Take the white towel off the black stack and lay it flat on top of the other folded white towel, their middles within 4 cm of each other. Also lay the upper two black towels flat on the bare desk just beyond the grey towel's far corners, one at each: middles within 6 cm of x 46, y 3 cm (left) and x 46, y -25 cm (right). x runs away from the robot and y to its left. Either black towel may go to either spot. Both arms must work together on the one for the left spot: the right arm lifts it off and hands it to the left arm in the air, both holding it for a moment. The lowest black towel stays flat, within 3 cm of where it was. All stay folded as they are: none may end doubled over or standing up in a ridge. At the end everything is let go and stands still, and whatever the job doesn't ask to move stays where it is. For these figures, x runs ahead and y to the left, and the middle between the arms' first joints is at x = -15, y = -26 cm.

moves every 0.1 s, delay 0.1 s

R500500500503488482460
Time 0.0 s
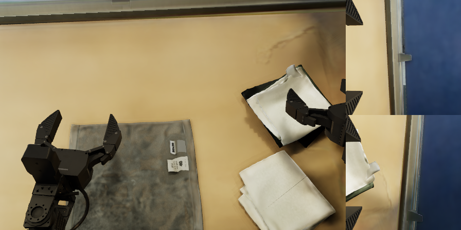C565 R574658342485555582597493522106e608650223 L455665331509526596600499491108e449657183

R500500500507476464460
R501503498507470455460
R498506496506470454460
R500503497507470454460
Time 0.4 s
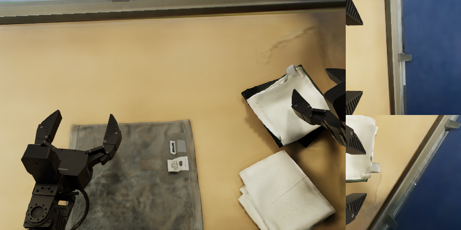C565 R574658342486554583561439551056e633630229 L455665331509526596600499491108e449657183

R499503497507470455465
R504506490504476470477
R506510482499483486490
R510510480498485491500
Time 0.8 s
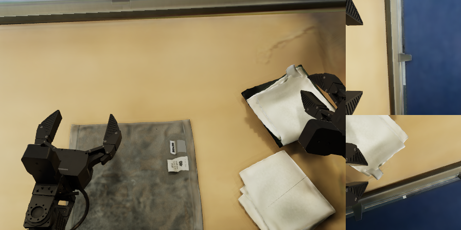C565 R574660338479557580517422560027e648601234 L455665331509526596600499491108e449657183

R511510480498486491500
R514511481498486490500
R512511480497486490500
R514512480497486490500
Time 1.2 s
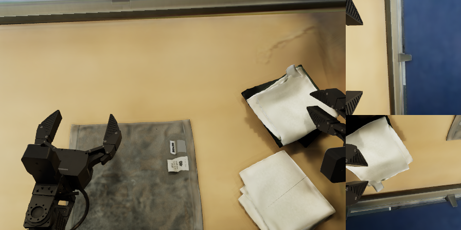C565 R577662331471561574497422563027e652583233 L455665331509526596600499491108e449657183

R511511480498486491500
R510508489499492494500
R508508490498493495500
R506507488499491494500
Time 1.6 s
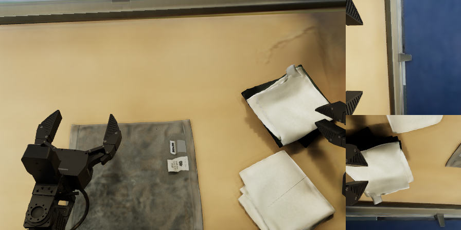C565 R579665325465565567481425563027e651569233 L455665331509526596600499491108e449657183

R508507488499492494500
R505505492499496497500
R505503495499496497500
R504503494499495497500
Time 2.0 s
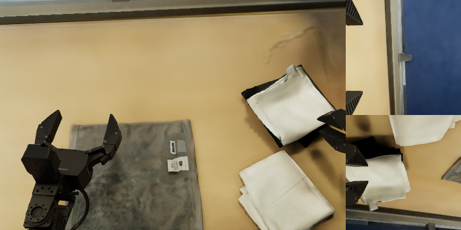C565 R581667321463568563471427562027e649564233 L455665331509526596600499491108e449657183

R506504494499496497500
R505505493499496497500
R504504493499495497500
R504504494500495497500
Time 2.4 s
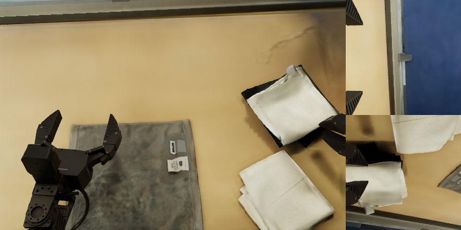C565 R582668319461570560463429560027e649561234 L455665331509526596600499491108e449657183

R504503497500498498500
R502502498
hold
hold
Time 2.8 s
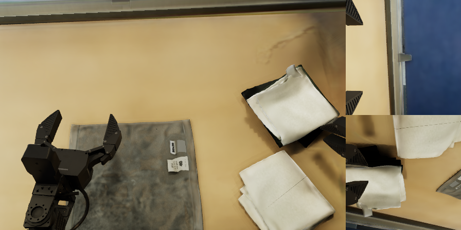C565 R583669318461571559461429559027e649563234 L455665331509526596600499491108e449657183

hold
R498508504
R494515508
R492516511
R493513510
R496510508
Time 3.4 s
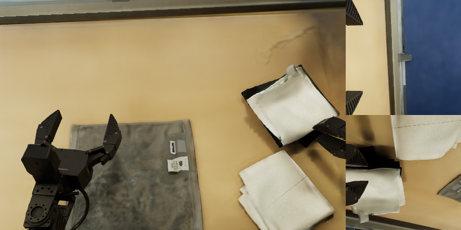C565 R580675321461571559461430560027e651571235 L455665331509526596600499491108e449657183

R497508507
R497507506
R497506506
R498504504
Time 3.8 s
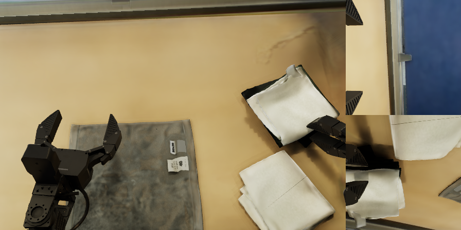C565 R579678323461571559462430560027e652578234 L455665331509526596600499491108e449657183

R499504504
R499505505
R498506505
R498503503
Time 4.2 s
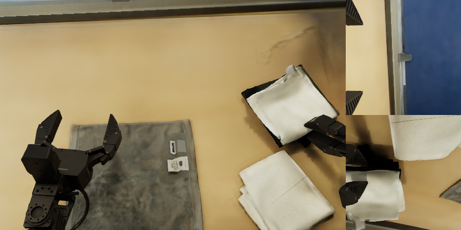C565 R578680325461571559462429559027e652583233 L455665331509526596600499491108e449657183

R500502500499500500473
R500502500499500499473
R501503499499500499481
R501503499500500500484
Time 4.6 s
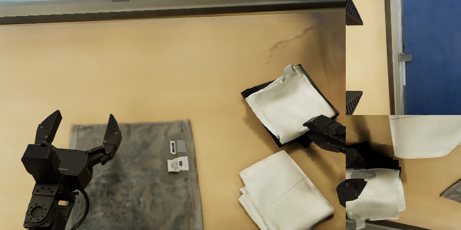C565 R578679325462571559461429559016e652584233 L455665331509526596600499491108e449657183

R501502498500500500484
R502503498499500500485
R501502498
R501502499
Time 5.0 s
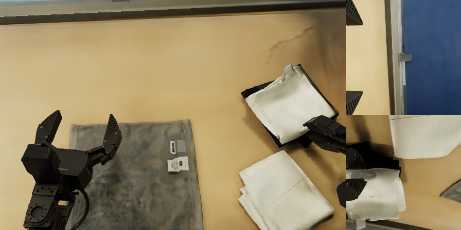C565 R578680325461571559461429559015e652584233 L455665331509526596600499491108e449657183

R501502499
R501502499
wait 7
R500486499
R500471499
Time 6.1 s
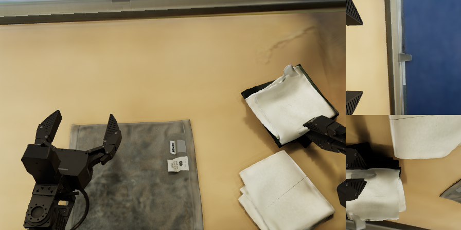C565 R578679324462572558462430561015e651580234 L455665331509526596600499491108e449657183

R497459499502496499490
R496457498502493500490
R495458495502491500490
R496459495502489500490
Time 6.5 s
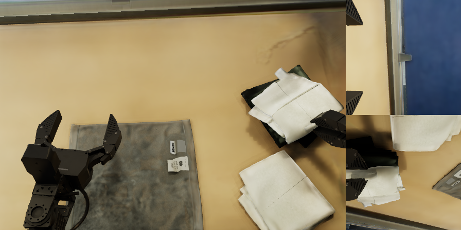C565 R577664322457572555457430558015e649564235 L455665331509526596600499491108e449657183

R497474498502493500490
R501488505
R499496502
R497496501
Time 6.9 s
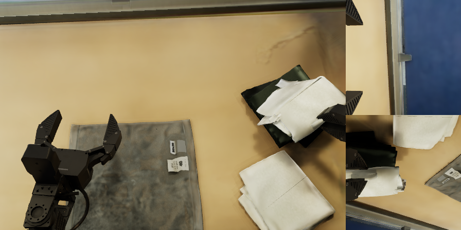C565 R577659321454572553454430555015e647556234 L455665331509526596600499491108e449657183

R497496501
R498496502
R499497502
R499498501
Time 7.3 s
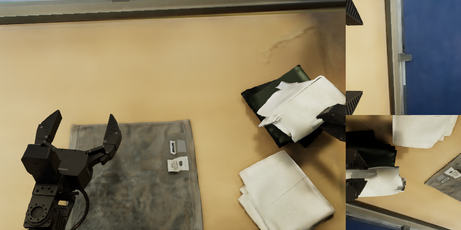C565 R576658321454571553454430554015e647556233 L455665331509526596600499491108e449657183

R499498501
hold
hold
hold
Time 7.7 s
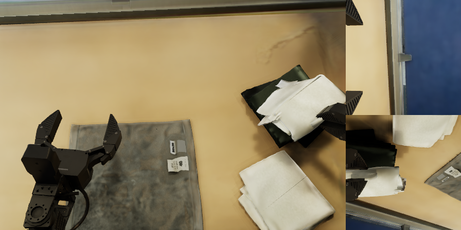C565 R576658321454571553454429554015e647557234 L455665331509526596600499491108e449657183

hold
R488504491500495500490
R476509483500489500490
R470512477499487500490
R471512478499488500490
R470512478499487500490
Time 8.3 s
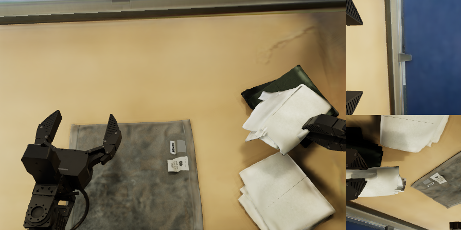C565 R566661314446571546445430545015e648561236 L455665331509526596600499491108e449657183

R470512478499487501490
R472511479500488501490
R472511479500488501490
R471511478499487501490
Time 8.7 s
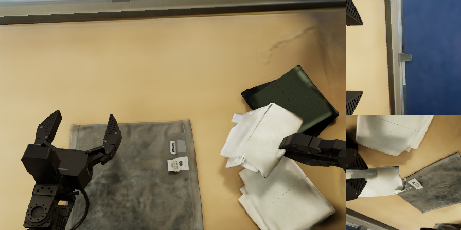C565 R553666304438571533437430533015e650572238 L455665331509526596600499491108e449657183

R473513478499487501490
R476514479500488501490
R485513483499492500490
R497517482498493498490
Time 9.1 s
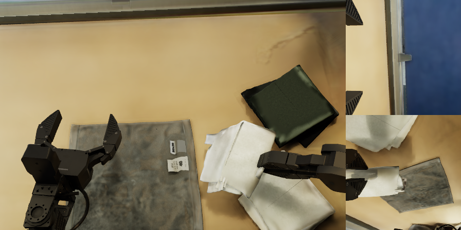C565 R544670297433571523433429523015e650579241 L455665331509526596600499491108e449657183

R504518482499494499490
R518518485500496500490
R529516487
R535512492499501499490
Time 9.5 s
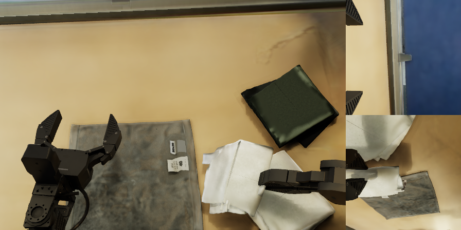C565 R552676290432570519432429520015e650576240 L455665331509526596600499491108e449657183

R534507494
R526506497500500497490
R526510494499501495490
R529510492499501494490
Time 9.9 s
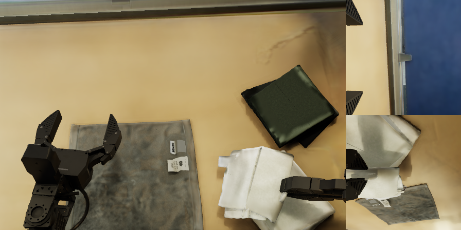C565 R562678289434573520430431521014e649570239 L455665331509526596600499491108e449657183

R523509492498500495490
R518509493498500495490
R518510495498500494490
R518510495498500493490
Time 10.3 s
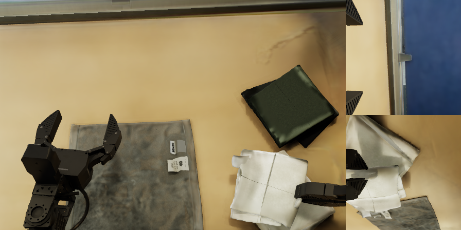C565 R569681286439577518426436522014e648565240 L455665331509526596600499491108e449657183

R514507496499500495490
R511507496498500496490
R508507496498500496490
R508506497499500496490
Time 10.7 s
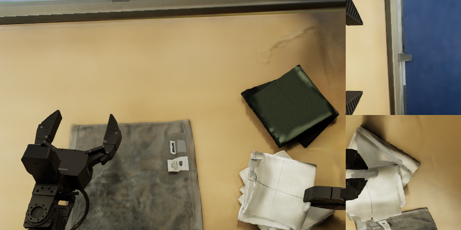C565 R573684285445582516422442523014e647563240 L455665331509526596600499491108e449657183

R507506497499500496490
R507506496498500496490
R506506497499500497490
R505505497499500497490
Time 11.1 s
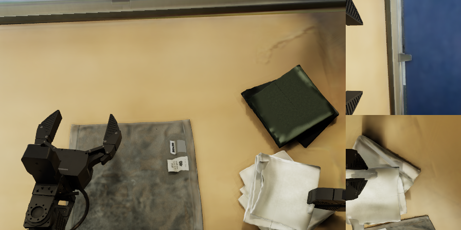C565 R575685285448584516420446524014e647563241 L455665331509526596600499491108e449657183

R504504497
R502502497
R501502498
R501502498
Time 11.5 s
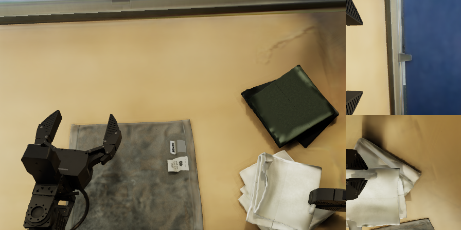C565 R576686285449585515419447524014e647562241 L455665331509526596600499491108e449657183

R501502498
R501502497
R501501498
R501501498
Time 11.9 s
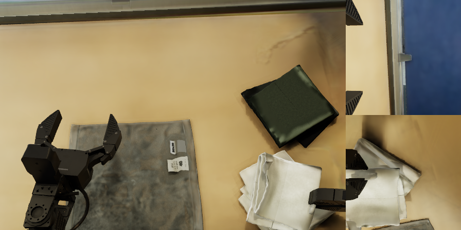C565 R576686285450585515419447524014e647562241 L455665331509526596600499491108e449657183

hold
hold
hold
hold
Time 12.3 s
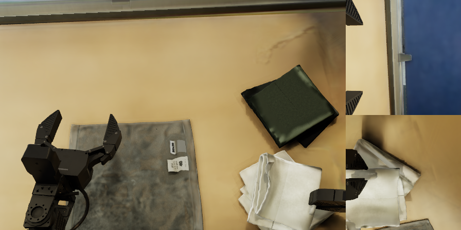C565 R576686284450585515419447525014e647562241 L455665331509526596600499491108e449657183

hold
hold
hold
hold
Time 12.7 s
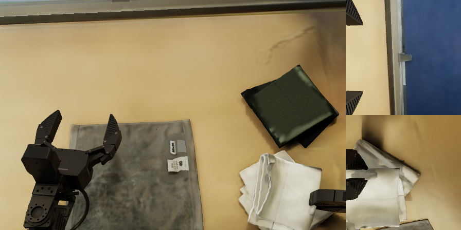C565 R576686284450585515418448525014e647562241 L455665331509526596600499491108e449657183

hold
R500500500500500500523
R500500500500500500523
R500500501500500500519
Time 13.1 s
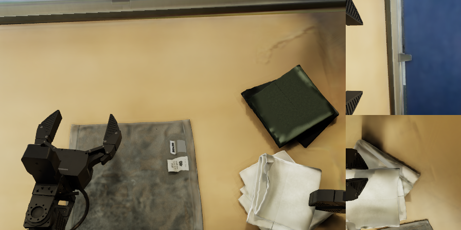C565 R576686284450585515418448525031e647562241 L455665331509526596600499491108e449657183

R499499501501500501508
R499499502
hold
hold
